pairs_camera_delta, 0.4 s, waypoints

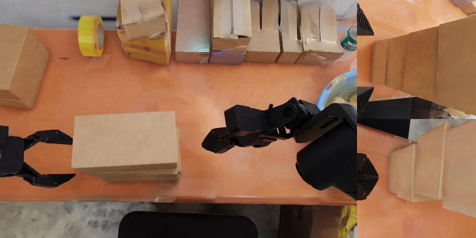R 78 65 690, -58 32 75, -10 -94 32, 0. L -267 101 689, 74 13 66, 13 94 -32, 80. Camera 801, 0 -32 -95

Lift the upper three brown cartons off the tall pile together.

R: position x=-5 y=+0 z=+0 rotation rx=+0.0 ry=+0.2 rz=-1.0 | L: position x=+4 y=+3 z=+1 rotation rx=+0.0 ry=+0.3 rz=+0.6 grip=-1
